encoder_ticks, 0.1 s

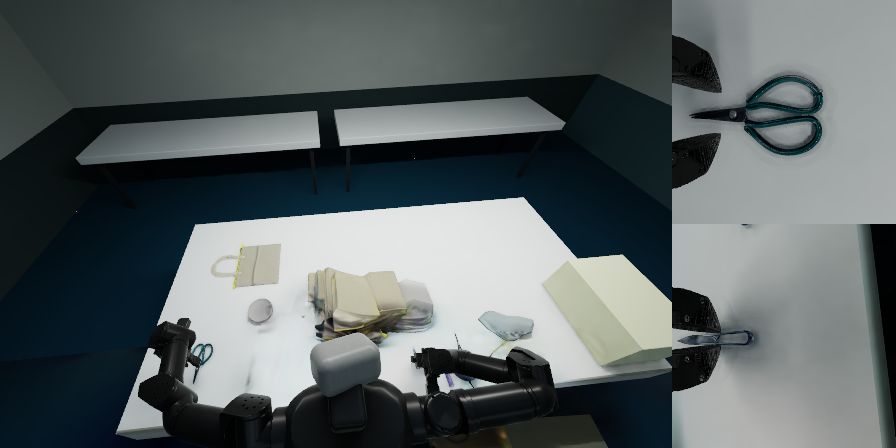R joints 84 -93 -35 -126 72 -11 42, 261 -359 15, 29 -3 -96, 10 100 0, 11. L joints -43 68 -48 -57 22 67 -54, 319 675 62, -5 1 -100, -7 -100 -1, 42. Camera -70 12 1349, 68 -4 -73, -9 -100 -3
3001,993,1651,613,2865,1926,2527,11,1561,2824,1497,1404,2299,2813,1432,42

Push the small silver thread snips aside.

3001,992,1651,613,2865,1926,2527,0,1561,2824,1497,1404,2299,2813,1432,42
